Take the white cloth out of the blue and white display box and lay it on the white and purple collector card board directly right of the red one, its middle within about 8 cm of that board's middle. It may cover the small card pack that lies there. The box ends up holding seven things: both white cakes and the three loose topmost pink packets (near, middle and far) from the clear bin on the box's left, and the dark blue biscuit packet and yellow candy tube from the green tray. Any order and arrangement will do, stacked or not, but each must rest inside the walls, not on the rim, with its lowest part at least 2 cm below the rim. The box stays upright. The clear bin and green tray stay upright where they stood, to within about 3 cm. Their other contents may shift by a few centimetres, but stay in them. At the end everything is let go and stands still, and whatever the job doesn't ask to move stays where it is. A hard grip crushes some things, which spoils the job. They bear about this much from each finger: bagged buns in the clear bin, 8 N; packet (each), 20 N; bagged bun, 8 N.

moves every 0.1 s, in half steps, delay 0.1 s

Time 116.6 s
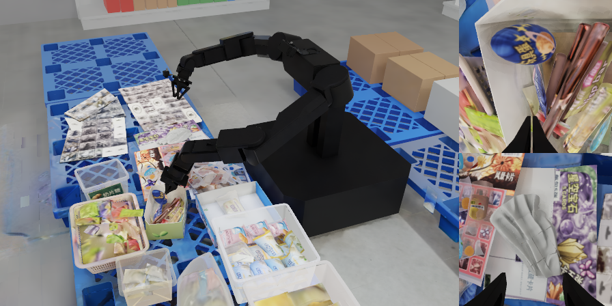C534 R437759755467586461452521585047e523700801 L437785603455589504589545489001e521706579

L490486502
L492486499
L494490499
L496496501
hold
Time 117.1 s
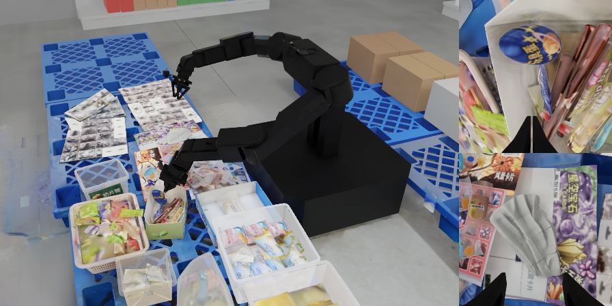C534 R437759755467586461452521585047e523700801 L436783604454589504588546489001e521705578

hold
L502510500500500502523
L506522499503500506523
L514532498503500504511
L519538495500500502500
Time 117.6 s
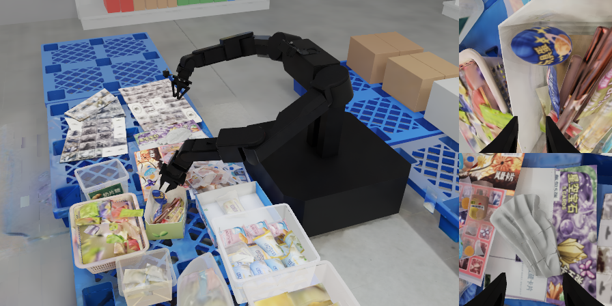C534 R437759755467586461452521585047e523700801 L434782604450586505586551490023e521705578

L518534501
L515520503
L508510501
L508510499
L506510497
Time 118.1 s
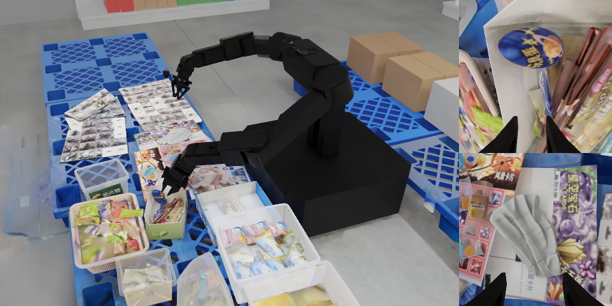C534 R437759755467586461452521585047e523700801 L436786604449586505585551490023e522708577

L506510499
L506510499
L506508499
L504506499
hold
hold
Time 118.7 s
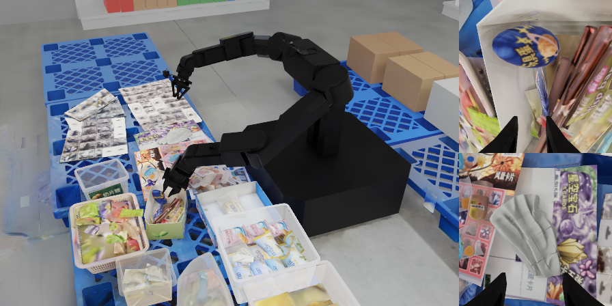C534 R437759755467586461452521585047e523700801 L437787603449586505586551490023e523709577

hold
L498516502
L494532503
L496544501499496496500
L494546501497496496500
L489534504
L488528502
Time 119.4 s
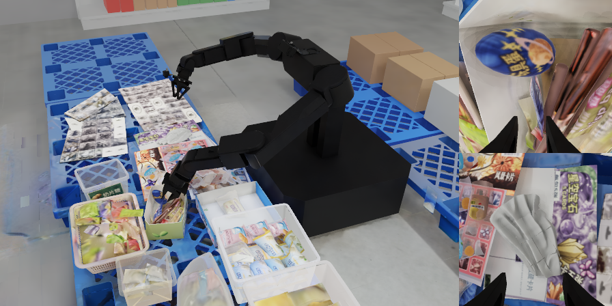C534 R437759755467586461452521585047e523700801 L435793604449586506585551490023e521711581

L491516497
L498508498
L500504500
hold
hold
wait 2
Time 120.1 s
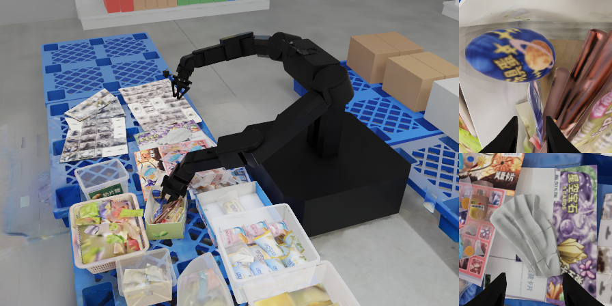C534 R437759755467586461452521585047e523700801 L434796603449586505585551490023e520712584

L499502504
L499500504
hold
hold
hold
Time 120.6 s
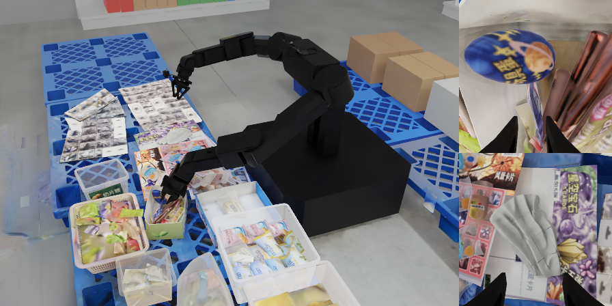C534 R437759755467586461452521585047e523700801 L434796604449586504586551490023e519712584

L494510499500498500495
L489520498500496500495
L487528498
L489530498
L488526492
L488524490
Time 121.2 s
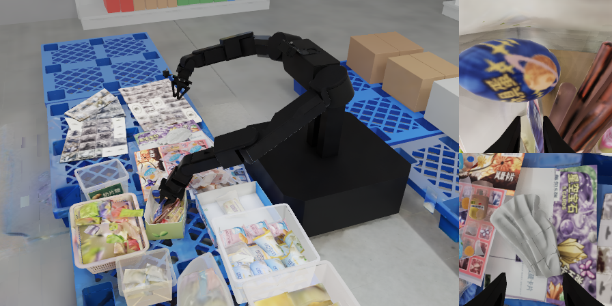C534 R437759755467586461452521585047e523700801 L431801605449586505586551491019e516714592

L494516489
L500508490
L500502490
L501500492
L499498494500500500487
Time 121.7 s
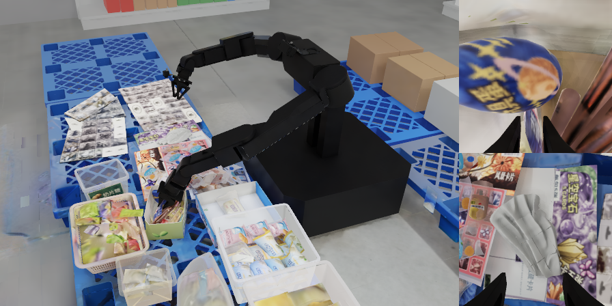C534 R437759755467586461452521585047e523700801 L430804604450586504586551492019e514715598

L500498498500500500487
hold
hold
hold
hold
